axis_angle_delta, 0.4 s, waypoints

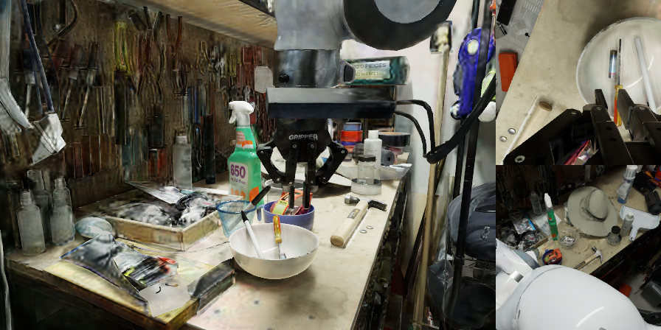R 472 8 117, 8 -12 -99, 88 47 1, 19. Camera 306 488 266, 46 -87 -19, -89 -46 -2

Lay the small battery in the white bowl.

position: -0.1 0.2 1.2; rotation: -0.57 0.73 0.37 0.6; gripper: 1.8
